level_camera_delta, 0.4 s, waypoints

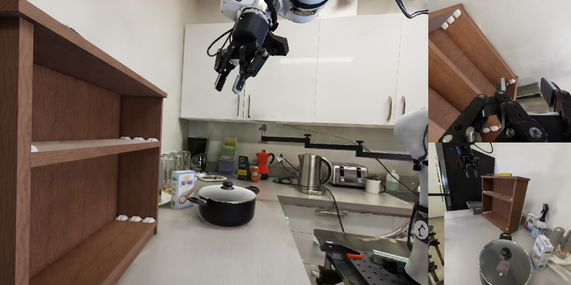R 24 -110 481, -34 94 -6, 73 22 -65, 49. Camera 354, 0 4 100, 100 -5 0

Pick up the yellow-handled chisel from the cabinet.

R422430541518439516501
